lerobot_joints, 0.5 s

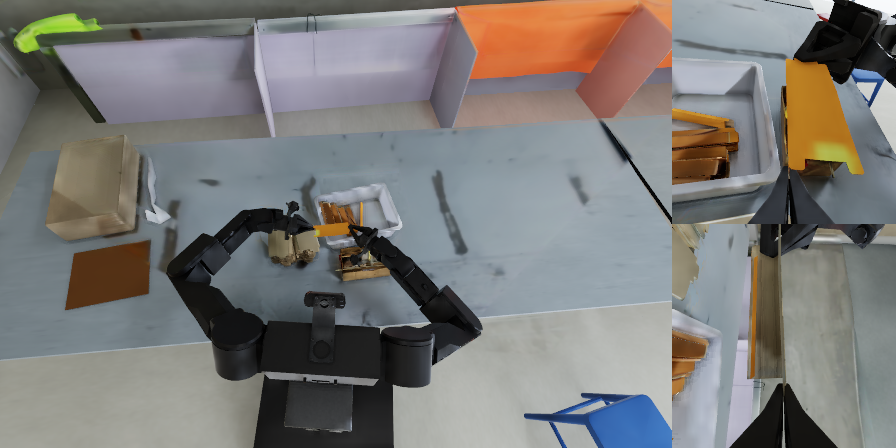R joints -29 37 44 -105 45 10 -8, 469 -61 228, 61 79 -1, -1 2 100, 1. L joints 56 -41 -65 77 76 -51 -25, 468 83 213, 7 -94 -33, -97 -13 18, 0. Camera -170 -38 1333, 51 3 -86, 6 -100 1
{"right_j1.pos": -29.0, "right_j2.pos": 36.5, "right_j3.pos": 43.6, "right_j4.pos": -104.8, "right_j5.pos": 45.1, "right_j6.pos": 10.1, "right_j7.pos": -8.5, "right_grip.pos": 1, "left_j1.pos": 55.6, "left_j2.pos": -40.6, "left_j3.pos": -64.7, "left_j4.pos": 77.0, "left_j5.pos": 76.0, "left_j6.pos": -50.6, "left_j7.pos": -25.3, "left_grip.pos": 0}

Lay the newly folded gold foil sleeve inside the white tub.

{"right_j1.pos": -29.0, "right_j2.pos": 36.5, "right_j3.pos": 43.6, "right_j4.pos": -104.8, "right_j5.pos": 45.1, "right_j6.pos": 10.1, "right_j7.pos": -8.5, "right_grip.pos": 0, "left_j1.pos": 55.7, "left_j2.pos": -40.6, "left_j3.pos": -64.7, "left_j4.pos": 77.1, "left_j5.pos": 75.4, "left_j6.pos": -50.4, "left_j7.pos": -25.0, "left_grip.pos": 25}
